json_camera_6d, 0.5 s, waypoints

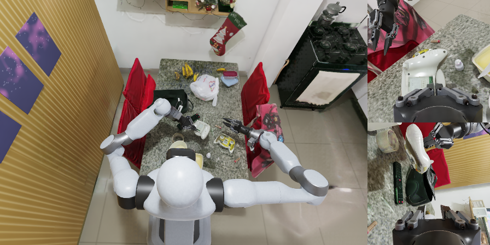R 264 -11 1273, -77 -41 48, -5 -72 -70, 31. L 84 50 1277, 70 48 52, -52 85 -8, 3. Camera 1306, 2 -50 -86
{"right": {"position": [0.264, -0.011, 1.273], "rotation": [-0.634, 0.563, -0.530, -0.054, -0.715, -0.697], "gripper": 0.031}, "left": {"position": [0.084, 0.050, 1.277], "rotation": [0.481, 0.215, -0.850, -0.524, 0.848, -0.082], "gripper": 0.003}}

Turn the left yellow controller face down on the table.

{"right": {"position": [0.267, -0.011, 1.303], "rotation": [-0.798, 0.323, -0.508, -0.083, -0.895, -0.438], "gripper": 0.030}, "left": {"position": [0.094, 0.069, 1.363], "rotation": [0.606, 0.435, -0.666, -0.682, 0.714, -0.155], "gripper": 0.000}}
